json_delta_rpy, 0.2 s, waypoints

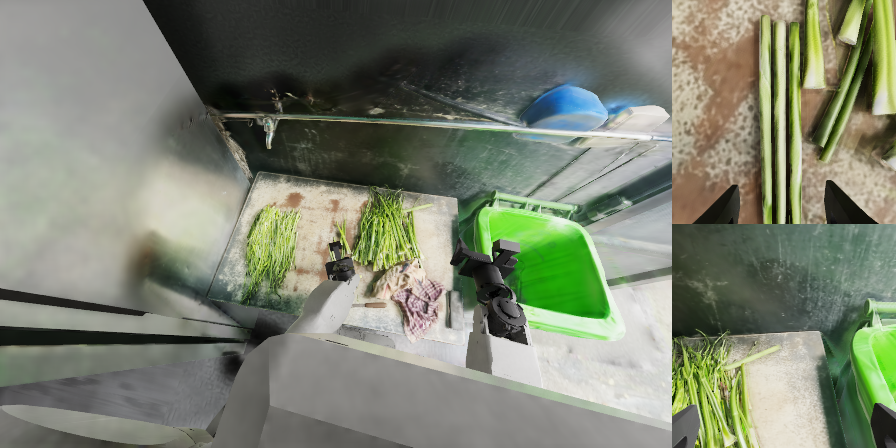R 439 -253 347, 93 -1 -38, -2 -100 -1, 89. L 381 129 44, 41 22 -89, 46 -89 -1, 44. Base. Head 13 66. Camera 140 75 943, 42 10 -90, 22 -97 0

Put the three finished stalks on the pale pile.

{"left": {"position": {"x": -2.0, "y": -0.2, "z": -5.5}, "rotation": {"roll": -0.1, "pitch": 0.0, "yaw": 0.0}, "grip": 0.50}, "base": {"forward": -0.2, "left": 0.0, "turn_left": 0.0}}
